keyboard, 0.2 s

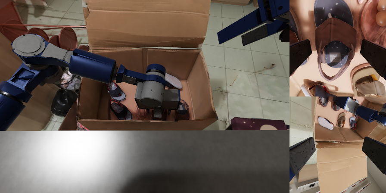R 212 222 266, -45 84 30, -88 -35 -32, 86. L 62 592 224, 11 99 2, -99 11 7, 86. Base. Head 0 63. Camera 628, 0 89 45, 100 0 0

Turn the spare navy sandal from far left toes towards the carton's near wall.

R> x1 L> a3 r44 w2 x6
